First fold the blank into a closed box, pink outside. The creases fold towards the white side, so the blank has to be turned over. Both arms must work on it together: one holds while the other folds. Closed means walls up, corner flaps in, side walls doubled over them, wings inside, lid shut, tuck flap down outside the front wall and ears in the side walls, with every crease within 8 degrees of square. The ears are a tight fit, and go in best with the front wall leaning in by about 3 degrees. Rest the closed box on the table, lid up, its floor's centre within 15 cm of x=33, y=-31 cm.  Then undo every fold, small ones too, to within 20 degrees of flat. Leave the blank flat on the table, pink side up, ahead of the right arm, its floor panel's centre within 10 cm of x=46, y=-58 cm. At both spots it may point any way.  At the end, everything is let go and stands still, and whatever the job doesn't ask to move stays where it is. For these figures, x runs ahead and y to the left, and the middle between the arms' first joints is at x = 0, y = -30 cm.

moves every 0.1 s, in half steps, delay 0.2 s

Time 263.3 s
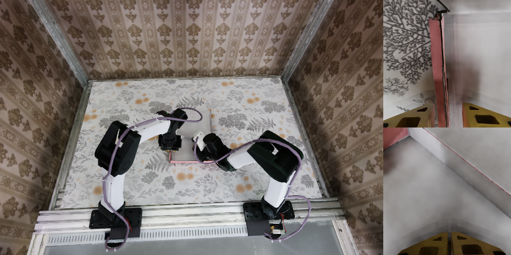C560 R506736358445564553570500572000 L477734354500600498600500496017

R525538477484500485500 L498496499
R525538477484500485500 L498496499
R525538477484500485500 L498496499
R524538475484500485500 L498496499
R525538477484500485500 L498460499
R525538477484500485500 L498426499
R525538477484500485500 L499400502
R524538475484500485500 L498382509
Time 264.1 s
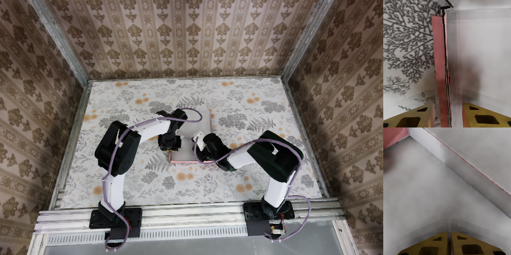C560 R506736358445564553570500572000 L476733353499600497600501496017

R525538477484500485500 L495414504
R525538477484500485500 L490452493
R525538477484500485500 L490482487494500505500
R524538475484500485500 L494488491495500504500
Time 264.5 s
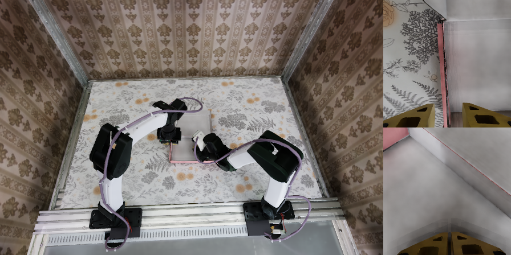C560 R506736358445564553570500572000 L477720356501600500600499497017

R525538477484500485500 L498488496
R525538477484500485500 L502490501500500500510
R525538477484500485500 L503494502502500501510
R524538475484500485500 L503496502502500501506
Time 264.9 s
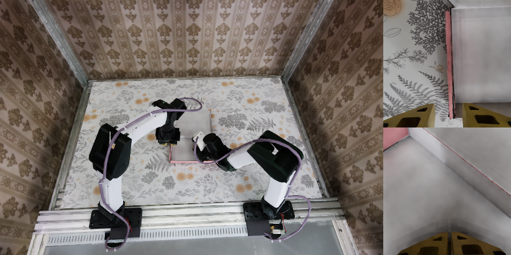C560 R506736358445564553570500572000 L476719354499600497600501497020

R525538477484500485500
R525538477484500485500
R525538477484500485500
R525538477484500485500
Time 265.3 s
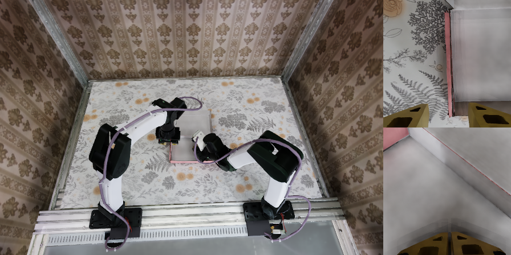C560 R506736358445564553570500572000 L476718354500600498600500497026

R525538477484500485500
R525538477484500485500
R524538475484500485500
R524538475484500485500
R525538477484500485500
R525538477484500485500
R525538477484500485500
R514512488484500485500
R504488498484500485500
R503484500485500486500
R517460498489500492500
R532436497494500495500
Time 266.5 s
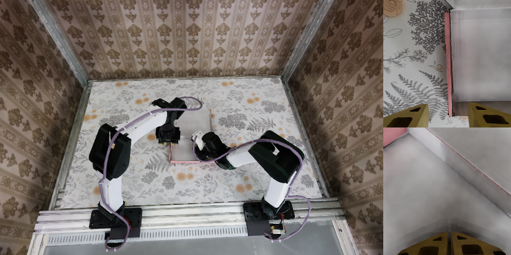C560 R506735358449570550570500572000 L476718354500600498600500497026

R539412502
R536414509493512500500
R525422514488522499500
R516432515482532497500
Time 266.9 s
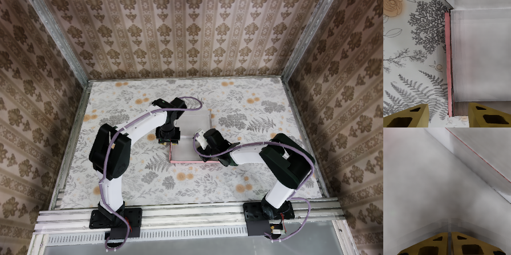C560 R513732355454577544570501571000 L476718354500600498600500497026

R518434519480540497500
R523434520478546496514
R527434518479548494507
R530438517478550493505 L508504503509510494500
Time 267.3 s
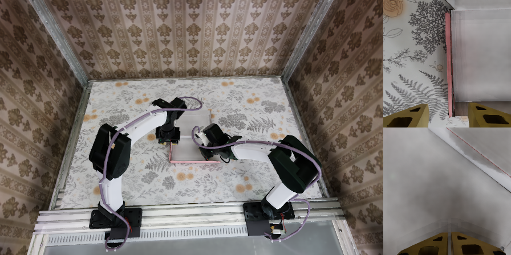C560 R515729353465587535578506562003 L476718354499600498600501497026

R535446517477550490500 L516506505519522492500
R539454515474550488506 L525508507527532488500
R543462513472550487505 L531502506532540487500
R543464510474550485506 L538490513539542482500
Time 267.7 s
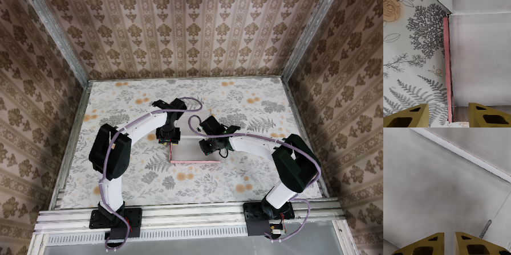C560 R518724352476593527589510545008 L476721354500600501600500493026

R542462507474550485500 L541488519542544481500
R538460506474550485506 L540490520542544481493
R539460505474548485505 L543490523543544483493
R540460503472548484506 L543490523544544481492
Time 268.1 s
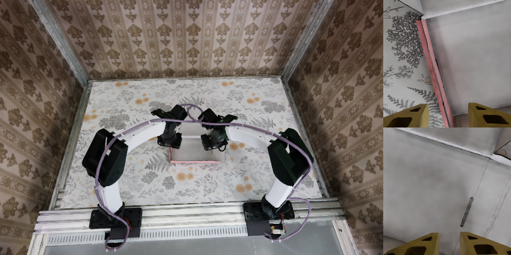C560 R522722352489598514596507525015 L480722354507599513597497475024

R540460497471548485500 L545486524544546481500
R530464497480536490506 L546484525546546479494
R520468497489526494505 L551480526546546479500
R511470498497516498506 L550480523546546479495
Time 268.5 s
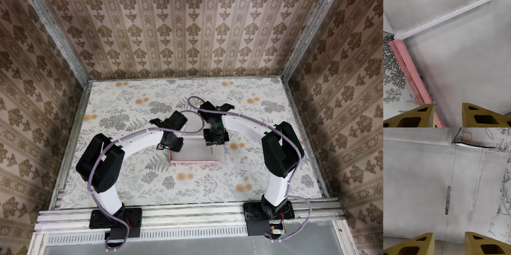C560 R527720353499600501600501506023 L483724355516595525590496457014

R504472505502512501500 L554476521547546478500
R500472513505510504500 L554488521541538476500
R499472514506510505500 L553498523535528477500
R499474514508508503500 L555506524530520477492
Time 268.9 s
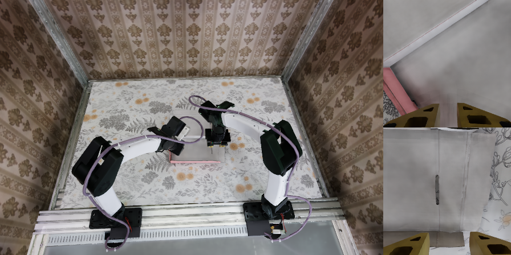C560 R528719351501600496600499502029 L486727357525590536581500442009

R500480510506504502500 L554516521527518478492
R499484504 L545516514519516482500
R500486503 L532512504512512487500
R500488503 L524512498511512488500
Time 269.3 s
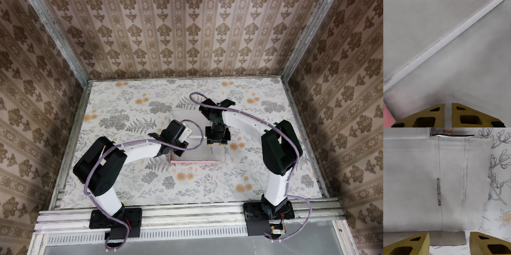C560 R528718352500600498600500499029 L491730360532584543579501438000

R500490503 L518522493510510490500
R500490503 L509536484506510492500
R500492503 L508538483505510494500
L511530488506510492500
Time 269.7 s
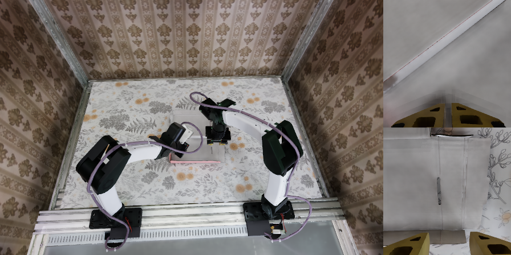C560 R528717352500600498600500499029 L491733359534583544578501438000

L516514495509510492500
L513518490506510492500
L508524486504510495500
L506530482502510497500
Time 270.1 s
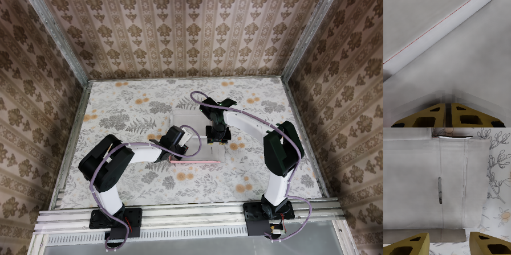C560 R528716352499600499600501499029 L491735359535582546578501438000

L503536480501510498500
L501542476498510499500
L499542474497510500500
L498542473495510504500
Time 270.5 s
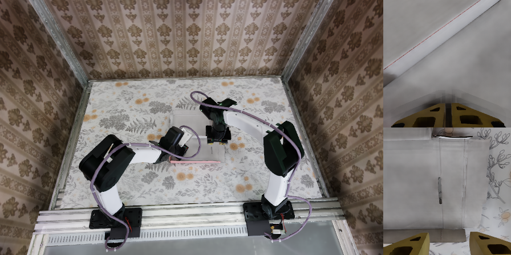C560 R528716352499600499600501499029 L492735360538579549579501438000

L496542469494510505500
L494542468491510506500
L494542468491510506500
L494542468491510506500
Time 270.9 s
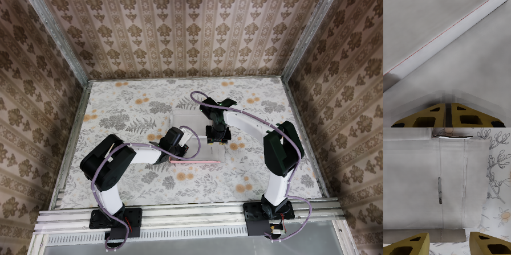C560 R528716352499600499600501499029 L492735361538578550579501438000

L494542468491510506500
L494542468491510506500
L494542468491510506500
R499504484501500516500 L494542468491510506500
R499506469500500533500 L494542468491510506500
R496508452499500547500 L494542468491510506500
R485506451501498556500 L494542468491510506500
R470506457503496562505 L494542468491510506500
R464508458502494564505 L494542468491510506500
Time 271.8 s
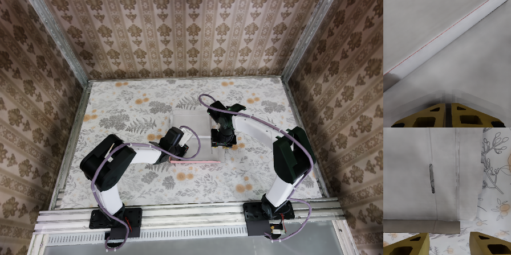C560 R532716346486599499599514496029 L492735361538578550579501438000

R463508457502494567507 L494542468491510506500
R461504458504492568505 L494542468491510506500
R461500458505492569508 L494542468491510506500
R460494460505492569505 L494542468491510506500
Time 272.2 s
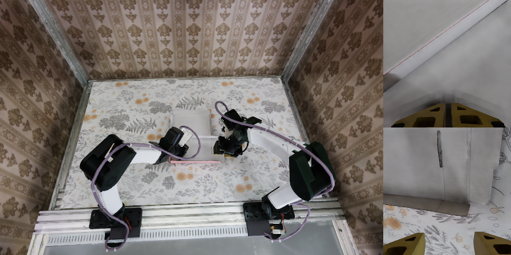C560 R532719337462592499592538494037 L492735361538578550579501438000

R461490475506492555507 L494542468491510506500
R464486491507490538505 L494542468491510506500
R466486502508490526500 L494542468491510506500
R474490501506492519500 L494542468491510506500
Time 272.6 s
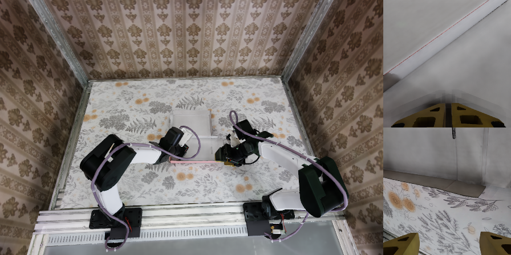C560 R531719332443582500582557494047 L492735361538578550579501438000

R481494498504494515500 L494542468491510506500
R482496497502494514500 L494542468491510506500
R485516496502494511505 L494542468491510506500
R490536497501496508505 L494542468491510506500
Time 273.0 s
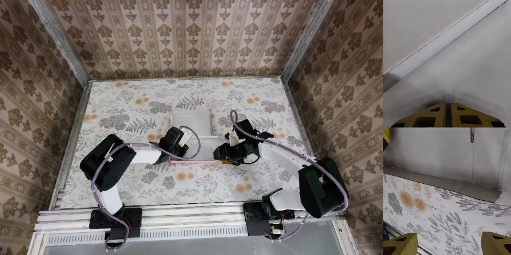C560 R529718332439579500579561497047 L492735361538578550579501438000

R491554498 L494542468491510506500
R492564501 L494542468491510506500
R494546505 L494542468491510506500
R492524507 L494542468491510506500
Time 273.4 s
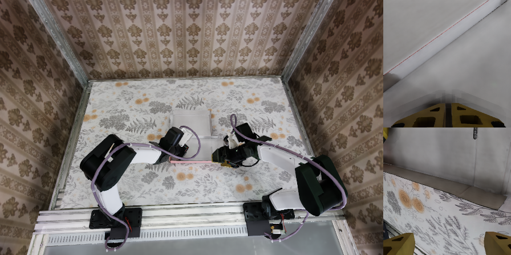C560 R528725331436577499577564498051 L492735361538578550579501438000

R491508516 L494542468491510506500
R493508520 L494542468491510506500
R495510524 L494542468491510506500
R494504531 L494542468491510506500
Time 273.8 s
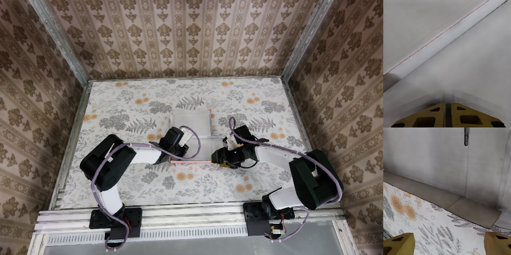C560 R528727332436576500576564499051 L492735361538578550579501438000

R489498537 L494542468491510506500
R486496535 L494542468491510506500
R486498532 L494542468491510506500
R486498532 L494542468491510506500
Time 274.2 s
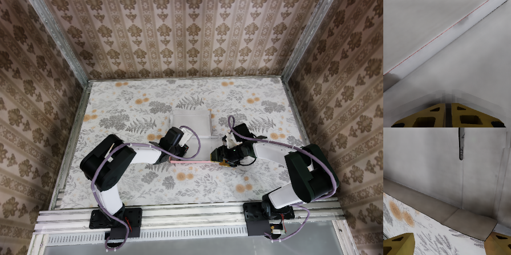C560 R527728335436577500577564498051 L492735361538578550579501438000

R483500530 L494542468491510506500
R481500526 L494542468491510506500
R486502519 L494542468491510506500
R484500518 L494542468491510506500
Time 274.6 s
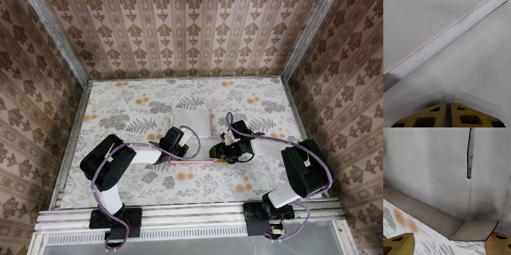C560 R526728339436577500577564499051 L492735361538578550579501438000

R481500518 L494542468491510506500
R482500517 L493542467491510506500
R478502516 L494542468491510506500
R475502513 L494542468491510506500
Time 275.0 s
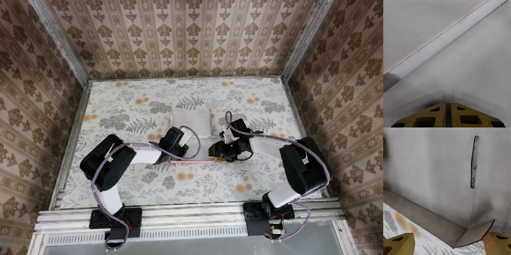C560 R525728341436576500576564499051 L492735361538578550579501438000

R476502512 L494542468491510506500
R482502511 L494542468491510506500
R487504510 L494542468491510506500
R490504510 L494542468491510506500
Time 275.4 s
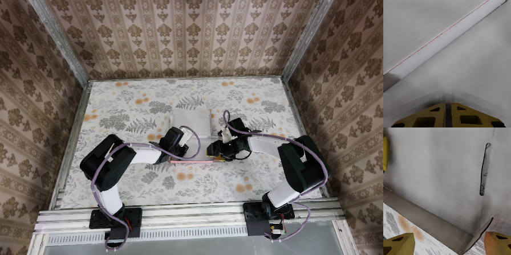C560 R523727341435576500576565500051 L492735361538578550579501438000

R491504508 L494542468491510506500
R490504507 L494542468491510506500
R492504507 L494542468491510506500
R496502505 L494542468491510506500
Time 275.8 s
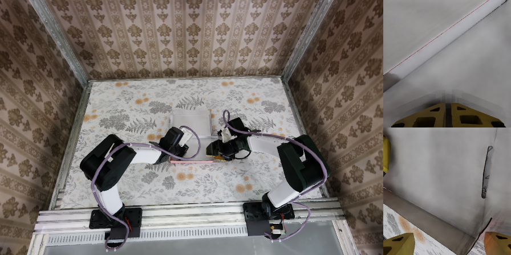C560 R522728342435576500576565499051 L492735361538578550579501438000

R499502504 L494542468491510506500
L494542468491510506500
L494542468491510506500
L494542468491510506500
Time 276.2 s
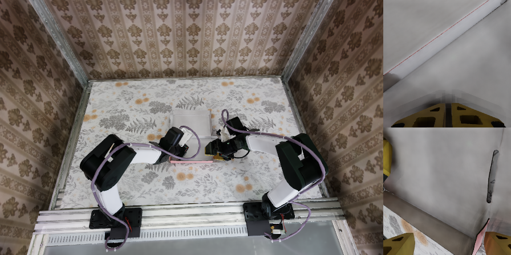C560 R521728342435576499576565498051 L492735361538578550579501438000

L494542468491510506500
L493542467491510506500
R512496501 L494542468491510506500
R525490504 L494542468491510506500
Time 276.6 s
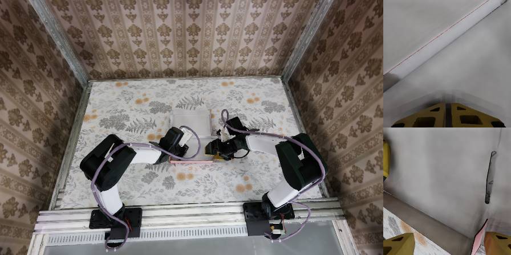C560 R522728343436576500576564498051 L492735361538578550579501438000

R533462525 L494542468491510506500
R540436543 L494542468491510506500
R531440561 L494542468491510506500
R523466560494494501500 L494542468491510506500
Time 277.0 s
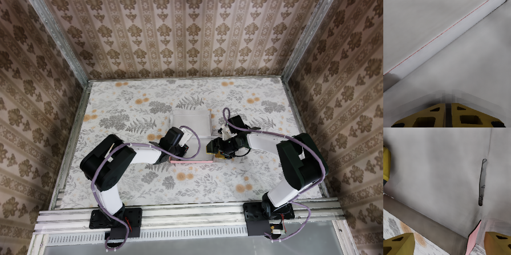C560 R524725346436577502577564497051 L492735361538578550579501438000

R515500529487492500500 L494542468491510506500
R515514526486492499500 L494542468491510506500
R514504538487492500500 L494542468491510506500
R511496541490492503500 L494542468491510506500
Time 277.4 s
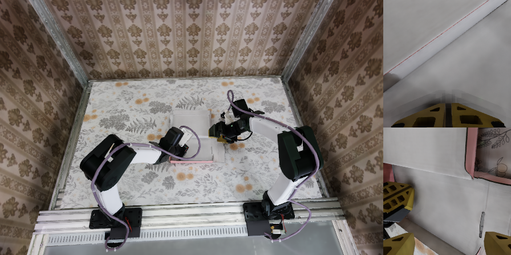C560 R526719360436577505577564499051 L492735361538578550579501438000

R511494551494494505500 L494542468491510506500
R513496550492494504500 L494542468491510506500
R512500537489494504500 L494542468491510506500
R510502513489494504500 L494542468491510506500
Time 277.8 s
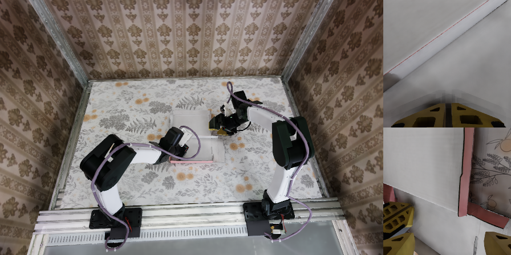C560 R527719373437578504578563499051 L492735361538578550579501438000

R509502484489494504500 L494542468491510506500
R507502475489494504500 L494542468491510506500
R507500478489496504500 L494542468491510506500
R504518481491496506500 L494542468491510506500
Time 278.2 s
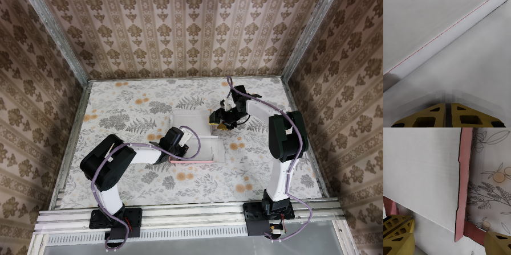C560 R527719377437578504578563500051 L492735361538578550579501438000

R504536481491496506500 L494542468491510506500
R502554484492498504500 L494542468491510506500
R503566482493498502500 L494542468491510506500
R504552485 L494542468491510506500
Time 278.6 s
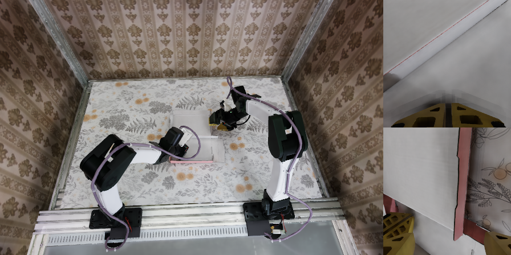C560 R527721376437577502577563499051 L492735361538578550579501438000

R502530491 L494542468491510506500
R501514486 L494542468491510506500
R500510477 L494542468491510506500
R501510466 L494542468491510506500
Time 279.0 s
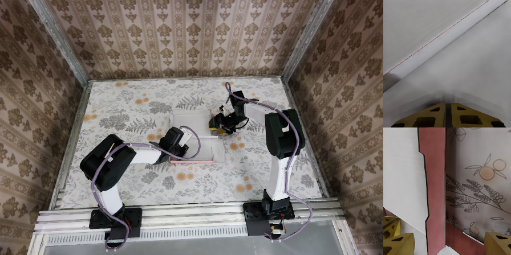C560 R527727375437578500578563498051 L492735361538578550579501438000

R499502464 L493542467491510506500
R496492469 L494542468491510506500
R491482473504500505500 L494542468491510506500
R486482469 L494542468491510506500
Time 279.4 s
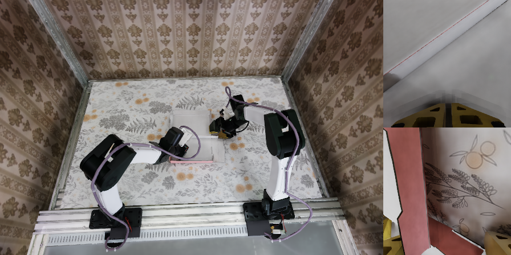C560 R528731372437578498578563497051 L492735361538578550579501438000

R484482465 L493542467491510506500
R479482464 L493542467491510506500
R473482462 L494542468491510506500
R474482465495498506500 L494542468491510506500
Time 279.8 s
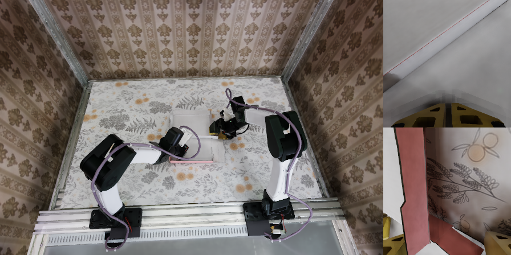C560 R528730371438578501578563498052 L492735361538578550579501438000

R470482460494496508500 L493542467491510506500
R467482455493496510500 L494542468491510506500
R465482456493496510500 L494542468491510506500
R459480454492494511500 L493542467491510506500
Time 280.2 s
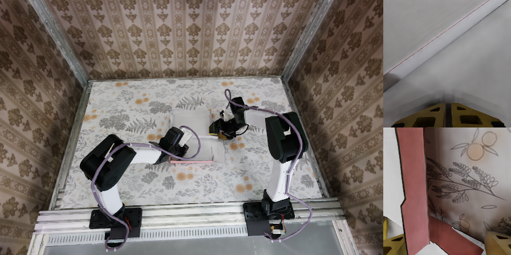C560 R528731371440580504580560498052 L492735361538578550579501438000

R455480453492494511500 L493542467491510506500
R457480455490494513500 L493542467491510506500
R460480457492494514500 L493542467491510506500
R469484459490494513500 L493542467491510506500
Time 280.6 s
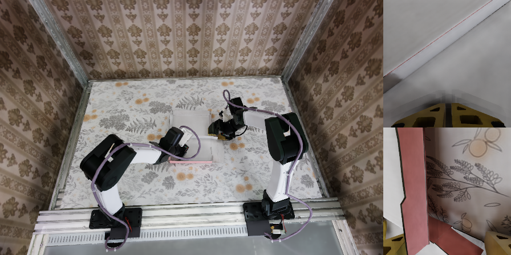C560 R526730370440580504580560498052 L492735361539577550579501438000

R488486476496498509500 L493542467491510506500
R496486485497500508500 L493542467491510506500
R496486485498502506500 L493542467491510506500
R498486489 L493542467491510506500
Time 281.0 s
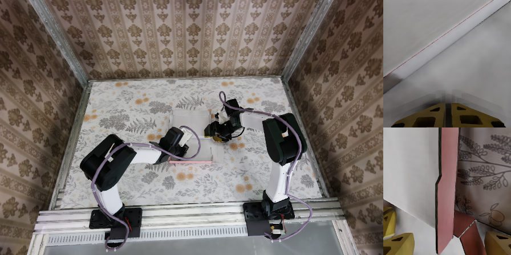C560 R522730366438578500578562499052 L492735361539577550579501438000

R499486494 L493542467491510506500
R497490500 L493542467491510506500
L493542467491510506500
L493542467491510506500
